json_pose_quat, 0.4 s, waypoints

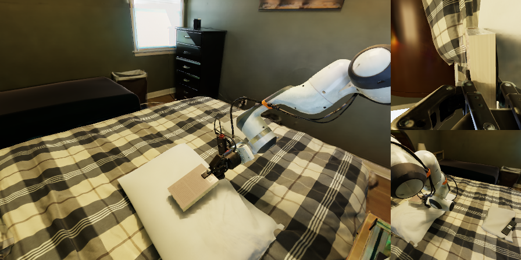R 580 148 152, 8 96 -25, -3 -25 -97, 24. Camera 195 553 698, 65 -57 -51, -64 -77 5
{"arm": {"position": [0.580, 0.148, 0.152], "rotation": [0.610, -0.791, 0.037, -0.023], "gripper": 0.024}}

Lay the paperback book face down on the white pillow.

{"arm": {"position": [0.581, 0.148, 0.136], "rotation": [0.609, -0.792, 0.035, -0.030], "gripper": 0.000}}
